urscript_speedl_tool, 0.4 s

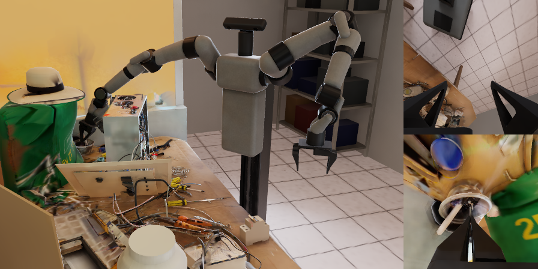R -561 650 1714, -44 89 -11, -11 -18 -98, 2. L 363 543 1160, 0 100 0, 97 0 -25, 89. Base. Camera 713, 0 34 94, 100 0 0

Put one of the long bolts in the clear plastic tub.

speedl(in_tool([0.020, 0.007, 0.061, 0.00, 0.05, -0.01]), a=5) # right
rq_move(210) # right
speedl(in_tool([0.000, 0.000, 0.000, 0.00, 0.00, 0.00]), a=5) # left
rq_move(3) # left
set_base([0.000, 0.000, 0.002])
